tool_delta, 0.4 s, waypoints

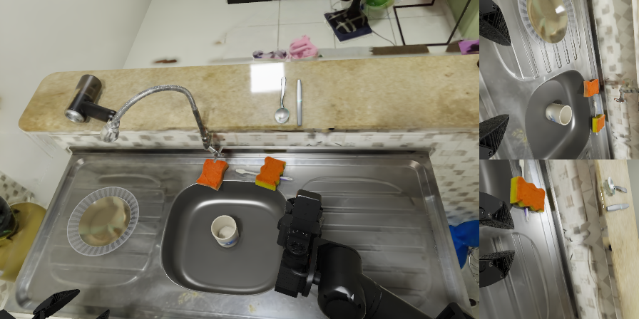R 70 738 343, 22 58 78, 95 8 -32, 30. L -434 741 129, 38 59 72, 89 -1 -46, 92. Camera 979, -11 83 55, 99 13 0

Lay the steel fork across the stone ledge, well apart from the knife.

R407539488481488505501
